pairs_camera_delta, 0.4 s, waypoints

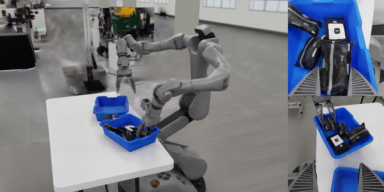R -117 -26 1827, 12 96 -24, -98 7 -18, 106. L -3 215 1599, -28 70 66, 81 -21 55, 72. Base. Camera 808, 0 -94 -34

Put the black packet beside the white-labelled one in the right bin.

R: position x=-1 y=+2 z=+1 rotation rx=+0.0 ry=-1.8 rz=-0.8 grip=-1 | L: position x=-5 y=-74 z=-3 rotation rx=+0.4 ry=+4.0 rz=+1.0 grip=-5
